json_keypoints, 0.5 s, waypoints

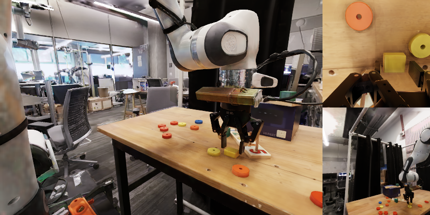R 488 -110 24, -1 0 -100, -4 100 0, 44. Camera 65 -305 231, 63 75 -20, 76 -65 -3
{"arm": {"points": [489.1, -109.6, 143.7, 489.1, -141.6, 23.7, 486.7, -77.7, 23.7]}}

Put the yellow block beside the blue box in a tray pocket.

{"arm": {"points": [489.0, -110.0, 141.0, 489.2, -140.4, 21.1, 486.8, -80.1, 21.0]}}
